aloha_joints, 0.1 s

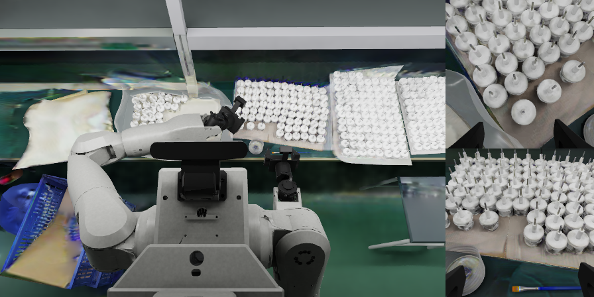R joints 43 -5 -6 133 -7 -25 1, 365 -270 125, 91 -1 -42, -1 -100 0, 89. L joints 51 33 -83 -110 86 37 -44, 507 -99 132, 49 -43 -76, -67 -75 -1, 54. Camera -31 -48 1257, 34 1 -94, -1 -100 -1
[0.893, 0.581, -1.443, -1.920, 1.506, 0.650, -0.775, 0.60, 0.750, -0.079, -0.112, 2.323, -0.118, -0.436, 0.024, 0.99]

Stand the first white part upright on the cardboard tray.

done
